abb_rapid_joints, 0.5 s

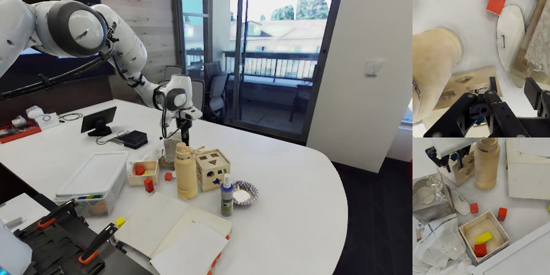R joints -3 50 1 -89 -1 139 50, 700 -22 172, 0 2 -100, 80 60 1, 41. Camera 16 -546 658, 77 46 -45, 50 -86 -2
MoveAbsJ [-2.6,50.0,0.6,-88.9,-0.6,139.4,50.1], vmax, fine, tool0;
g_MoveTo 40.5;

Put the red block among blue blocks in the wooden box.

MoveAbsJ [5.9,41.4,-2.3,-106.5,2.7,149.2,69.9], vmax, fine, tool0;
g_MoveTo 40.0;
